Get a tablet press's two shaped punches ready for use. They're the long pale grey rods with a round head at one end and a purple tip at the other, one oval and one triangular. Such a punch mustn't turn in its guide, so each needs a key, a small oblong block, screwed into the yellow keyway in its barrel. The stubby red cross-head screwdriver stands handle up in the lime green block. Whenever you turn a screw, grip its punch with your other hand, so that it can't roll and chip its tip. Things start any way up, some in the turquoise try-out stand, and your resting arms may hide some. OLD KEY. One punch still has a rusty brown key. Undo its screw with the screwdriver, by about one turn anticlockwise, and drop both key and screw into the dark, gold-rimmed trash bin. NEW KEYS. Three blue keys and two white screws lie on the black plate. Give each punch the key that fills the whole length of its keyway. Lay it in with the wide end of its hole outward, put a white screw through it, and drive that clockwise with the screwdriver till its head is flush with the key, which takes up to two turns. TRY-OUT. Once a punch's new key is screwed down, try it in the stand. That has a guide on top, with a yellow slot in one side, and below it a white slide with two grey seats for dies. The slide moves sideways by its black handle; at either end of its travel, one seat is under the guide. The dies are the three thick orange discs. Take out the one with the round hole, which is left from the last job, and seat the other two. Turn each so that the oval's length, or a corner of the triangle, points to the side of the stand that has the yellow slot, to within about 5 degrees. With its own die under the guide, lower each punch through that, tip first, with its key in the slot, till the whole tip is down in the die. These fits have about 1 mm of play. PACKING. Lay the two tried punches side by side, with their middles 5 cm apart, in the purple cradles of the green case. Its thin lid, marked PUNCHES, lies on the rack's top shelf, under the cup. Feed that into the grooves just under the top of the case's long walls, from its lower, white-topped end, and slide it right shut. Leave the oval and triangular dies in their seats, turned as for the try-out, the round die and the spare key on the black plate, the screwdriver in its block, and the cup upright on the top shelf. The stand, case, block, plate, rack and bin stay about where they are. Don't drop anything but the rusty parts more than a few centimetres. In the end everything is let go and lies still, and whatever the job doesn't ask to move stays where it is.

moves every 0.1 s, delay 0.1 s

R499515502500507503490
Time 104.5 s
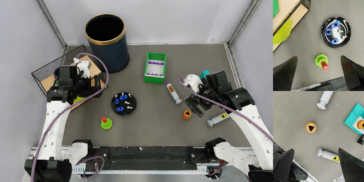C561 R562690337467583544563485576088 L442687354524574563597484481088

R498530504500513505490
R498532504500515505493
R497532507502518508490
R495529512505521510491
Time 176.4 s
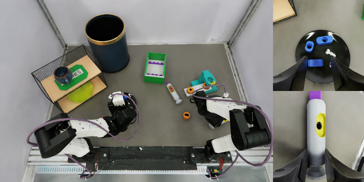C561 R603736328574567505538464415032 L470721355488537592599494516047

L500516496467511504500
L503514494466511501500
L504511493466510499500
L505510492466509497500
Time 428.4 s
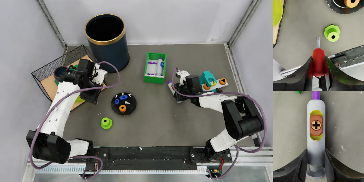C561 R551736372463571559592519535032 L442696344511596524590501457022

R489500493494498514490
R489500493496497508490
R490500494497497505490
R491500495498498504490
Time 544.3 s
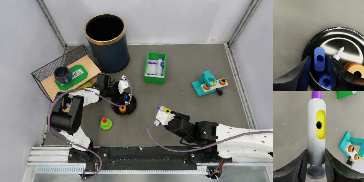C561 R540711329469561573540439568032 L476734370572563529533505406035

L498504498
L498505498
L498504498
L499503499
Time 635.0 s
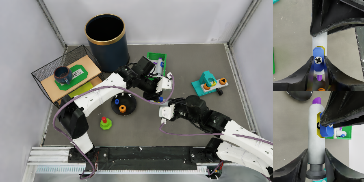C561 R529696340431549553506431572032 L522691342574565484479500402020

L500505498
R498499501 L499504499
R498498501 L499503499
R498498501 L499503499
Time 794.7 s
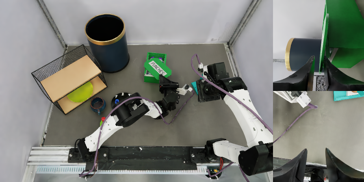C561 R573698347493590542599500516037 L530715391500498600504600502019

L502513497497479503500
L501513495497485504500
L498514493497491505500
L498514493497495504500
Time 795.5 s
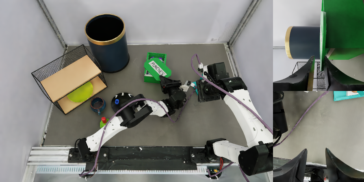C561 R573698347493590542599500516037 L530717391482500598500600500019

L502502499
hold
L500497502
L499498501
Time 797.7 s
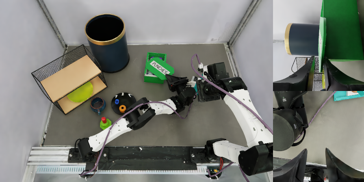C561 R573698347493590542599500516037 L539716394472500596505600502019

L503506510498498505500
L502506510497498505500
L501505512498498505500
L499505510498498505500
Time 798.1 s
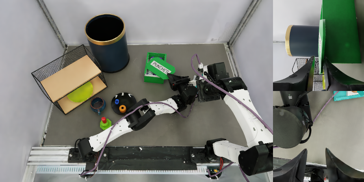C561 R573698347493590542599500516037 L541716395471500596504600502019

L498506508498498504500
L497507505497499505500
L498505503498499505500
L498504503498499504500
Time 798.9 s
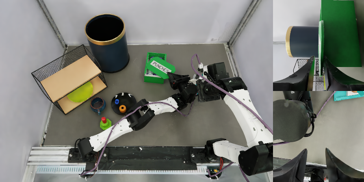C561 R573698347493590542599500516037 L541717397470500595502600501019

hold
hold
hold
hold
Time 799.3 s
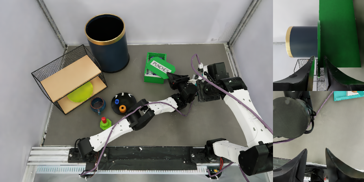C561 R573698347493590542599500516037 L540718398470500595500600500019

L500499499500500499480
L500499499500500499480
L501499499500500499488
hold
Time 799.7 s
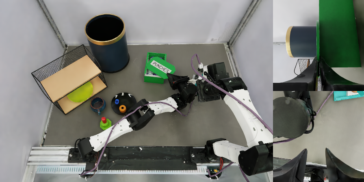C561 R573698347493590542599500516037 L540718398470500595500600500004

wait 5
L500498500
L500498500
hold
hold
hold
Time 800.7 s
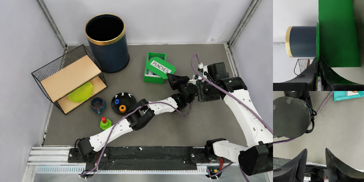C561 R573698347493590542599500516037 L540718397470500595500600500004

hold
hold
hold
hold
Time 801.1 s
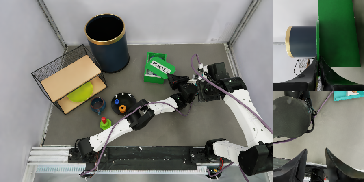C561 R573698347493590542599500516037 L540718397469501595500600499004

hold
L497494499500502500496
L495490498501505500496
L490487495501509500496
L488485493501513499496
L487484489502517498496
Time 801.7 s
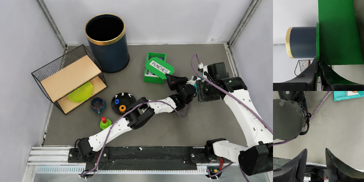C561 R573698347493590542599500516037 L537718396476502597497600498004

L484484486503519496496
L481485486504522495496
L479485487504524494496
L482487491505526494496
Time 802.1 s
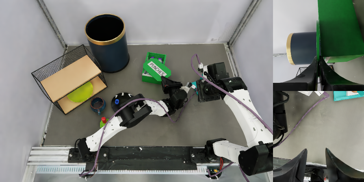C561 R573698347493590542599500516037 L529717390493504600495600496004

L485487495505527494496
L495487500505521494496
L496488501505520495496
L498489500505519496496
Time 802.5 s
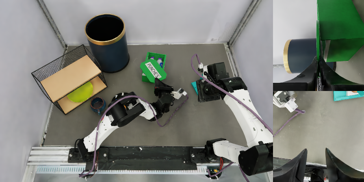C561 R573698347493590542599500516037 L523717389512504599498600496004

L496489498505519497496
L498491499505517498496
L501494500505515498496
L502496499505514498496
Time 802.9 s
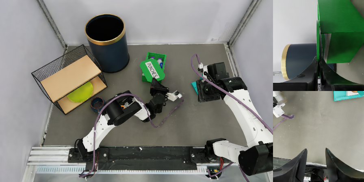C561 R573698347493590542599500516037 L520717389524503597499600497004

L503496498504512499496
L504499497503510500496
L505501497503509500496
L506502497503508501496
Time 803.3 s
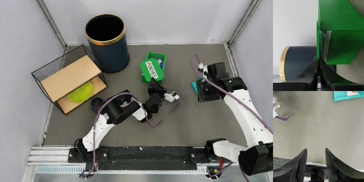C561 R573698347493590542599500516037 L519718389528501596501600498004

L506502497503507501496
L506502497502507501496
L505502497502506501496
L504502497502505501496
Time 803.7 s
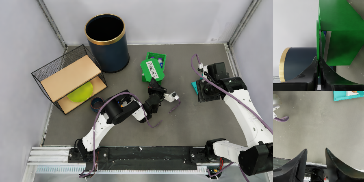C561 R573698347493590542599500516037 L519718389530501595502600498004

L504502497502505501496
L504502498502504502496
L503501499502503502496
L502501500
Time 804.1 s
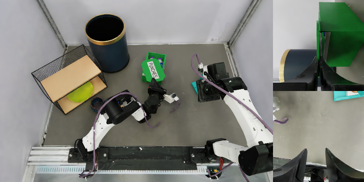C561 R573698347493590542599500516037 L521718388535500594502600499004

hold
L497502501
L497501501
L497500501
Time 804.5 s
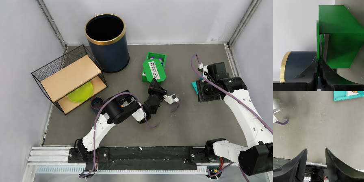C561 R573698347493590542599500516037 L521718388536500593500600500004

L497499501
L497499501
L498500501
hold
L499499500500499499540
L499500500500499499540
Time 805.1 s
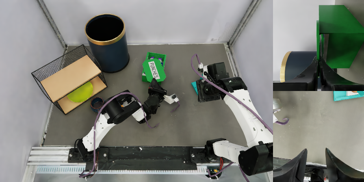C561 R573698347493590542599500516037 L521718388535499593500600501024

L499500500500499499537
L500501500500500500505
hold
hold
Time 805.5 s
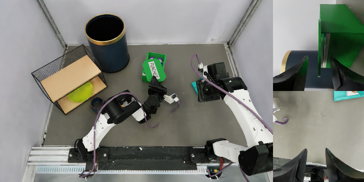C561 R573698347493590542599500516037 L521718388535499594501600501045

hold
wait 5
L501500499499495500500
L502500499499489500500
L503500498499484500500
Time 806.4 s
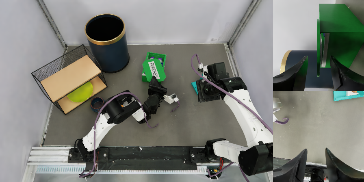C561 R573698347493590542599500516037 L520718389532499595501600501045

L505499497499481500500
L506501493498481501500
L505502492498480502500
L502503493497479503500
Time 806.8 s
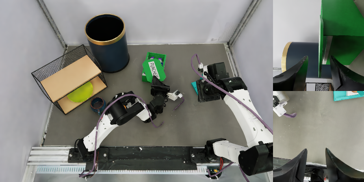C561 R573698347493590542599500516037 L522717389515498599503600502045

L501503494497478503500
L500503494497479503500
L501503495497480503500
L501503496497481504500
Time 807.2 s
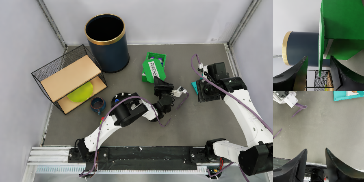C561 R573698347493590542599500516037 L522717389496498600505600502045

L502503497497482504500
L502502498497483504500
L503502498497484505500
L502501497497488505500
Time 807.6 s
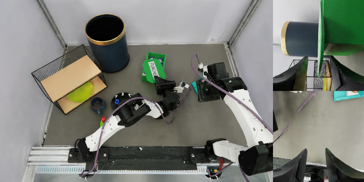C561 R573698347493590542599500516037 L522717390478498597505600503045

L502502496497493506500
L501502495496496506500
L502500496497498505500
L504500496497499504500
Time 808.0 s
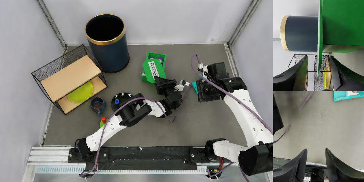C561 R573698347493590542599500516037 L522718390473499596502600501045

L505498497498500503500
L505498497
L505497497
L504497497
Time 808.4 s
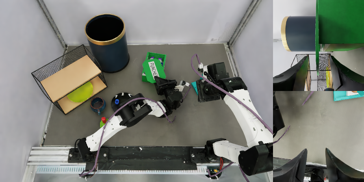C561 R573698347493590542599500516037 L522719389473500596499600499045

L502497498
L500497500
L499497501
L499497501
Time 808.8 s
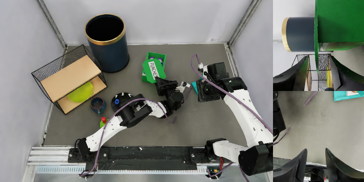C561 R573698347493590542599500516037 L523719389473501596499600499045

L499497501
L499497501
L499497501
L499497501
L499497501
L499497501
L499495501501500499475
L499492501501500498475
L499493501501500499481
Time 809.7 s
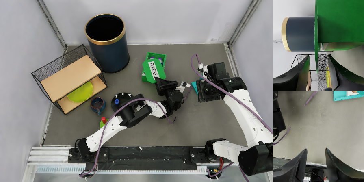C561 R573698347493590542599500516037 L523719389473500596499600499021

L499493501
L499493501
L499493501
L499494501
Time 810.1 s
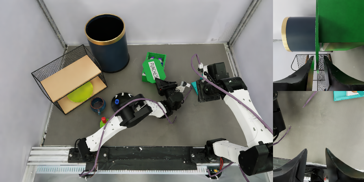C561 R573698347493590542599500516037 L523719389473500596500600500020

L499494501
L499494501
L500496500
hold
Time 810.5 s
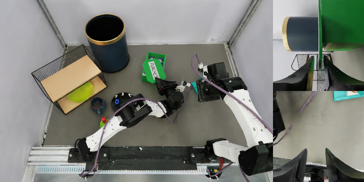C561 R573698347493590542599500516037 L523717389473500596501600500020

hold
L500503500
L499503500
L499503500
L499503500
L500503500
L500503500
L500503500
L500503500
L500503500499500500479
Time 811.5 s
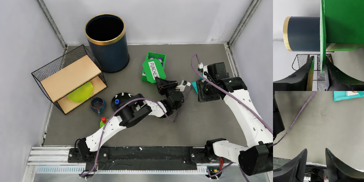C561 R573698347493590542599500516037 L523716389473500596501600501020

L500503500499500500479
L500503500499500501487
L500502500
L500501500
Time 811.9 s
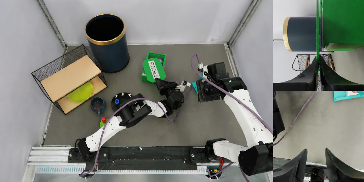C561 R573698347493590542599500516037 L523717389473500596500600500004

hold
hold
hold
hold
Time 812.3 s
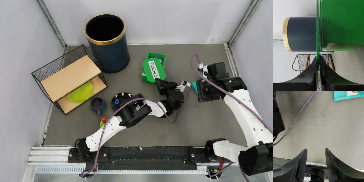C561 R573698347493590542599500516037 L523717389473500596500600500004

hold
L500494497
L501489494
L498486486500502500496
L495482479500505499496
L492482469500509499496
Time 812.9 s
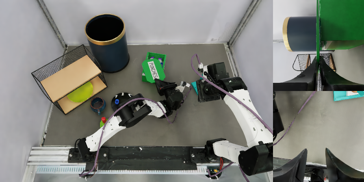C561 R573698347493590542599500516037 L521717387474501596496600498004

L493483464501512497496
L493487462501515495496
L493489463501516494496
L494492466501516494496
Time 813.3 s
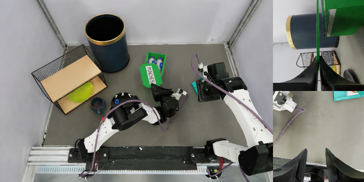C561 R573698347493590542599500516037 L515715375484503599492600495004

L496491471502514493496
L500492478502511493496
L502495482502510493496
L502497485502508494496
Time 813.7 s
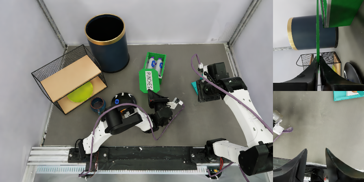C561 R573698347493590542599500516037 L512714367494504600492600495004

L502498486502507494496
L504497488502506494496
L505496490501506494496
L504496491501505494496
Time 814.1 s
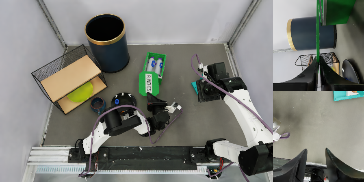C561 R573698347493590542599500516037 L511716364499504600492600495004

L503496490501505494496
L503498490501505495496
L504499490502505496496
L505497493502504495496
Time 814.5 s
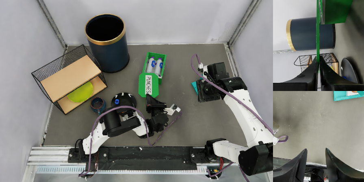C561 R573698347493590542599500516037 L510717362501505600493600495004

L506495495502503495496
L506496497501503496496
L506496497501503497496
L506497497501503497496
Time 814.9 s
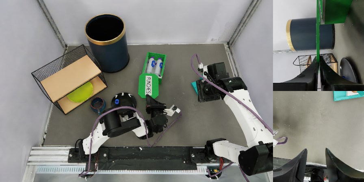C561 R573698347493590542599500516037 L510716362502504600495600496004

L505496497501503497496
L505497497501502497496
L503497498
L502497499
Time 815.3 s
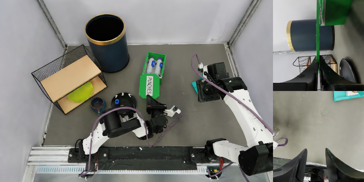C561 R573698347493590542599500516037 L511716361504504600496600496004

L501498500
hold
hold
hold
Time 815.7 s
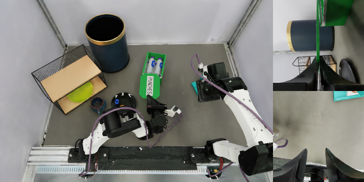C561 R573698347493590542599500516037 L511716361504504600497600497004

L501503500
L502506500
L502509500
L502512500
L502514500
L502518500
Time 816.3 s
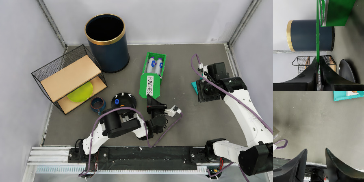C561 R573698347493590542599500516037 L511715361505503600500600497004

L502521500500500503496
L502521500500500503496
L502518500500500503496
L502513500499500503496
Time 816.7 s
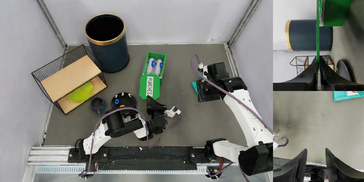C561 R573698347493590542599500516037 L511719361505502600500600498004

L503510500
L503510500499500503496
L503510500499500503496
L502510500499500503496
L502510500499500503496
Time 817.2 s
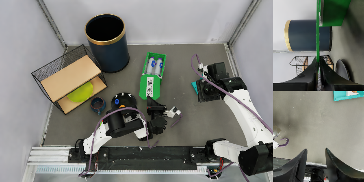C561 R573698347493590542599500516037 L511719361505502600500600498004

L501509500499500503496
L500506500
L500504500
L499504500
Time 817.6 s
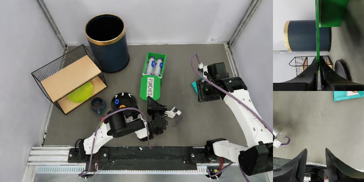C561 R573698347493590542599500516037 L512720361505503600499600497004

L499504500
L499504500
L499503500
L499503500
L499503500
L499503500
L499502500
L499502500
L499502500
L499502500
L499502500
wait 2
L500501503
L500501506500501502496
L502501509
L503501511
L507501510500502500496
L510500511
L509500511500504499496
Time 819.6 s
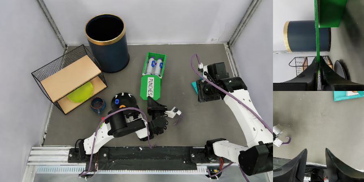C561 R573698347493590542599500516037 L513721361504503600499600497004

L508500511500506498496
L505500511500508499496
L502500512500509499496
L500499514500511499496
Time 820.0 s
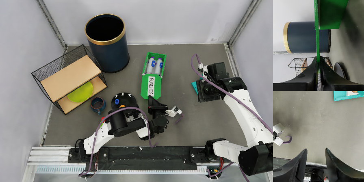C561 R573698347493590542599500516037 L513721363506503600499600497004

L499498515500511499496
L499496516500510499496
L500494516501510499496
L501493514501508499495
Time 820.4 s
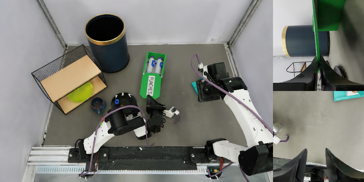C561 R573698347493590542599500516037 L512723365512503599498600497005

L500492514501507499495
L500492515501507499495
L500492513501507499495
L500492511500506499495
